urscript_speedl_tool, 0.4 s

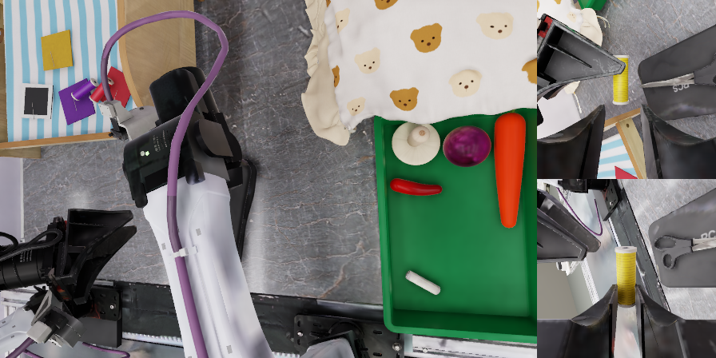R -293 447 -57, -80 51 -31, 32 80 51, 18. L -349 420 -74, 82 56 10, -38 67 -64, 35. Camera 675, -29 96 0, 96 29 0

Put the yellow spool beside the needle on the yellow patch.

speedl(in_tool([0.001, 0.001, -0.002, 0.00, 0.00, 0.00]), a=5) # right
rq_move(245) # right
speedl(in_tool([-0.021, -0.004, 0.045, 0.00, -0.01, -0.01]), a=5) # left
rq_move(147) # left
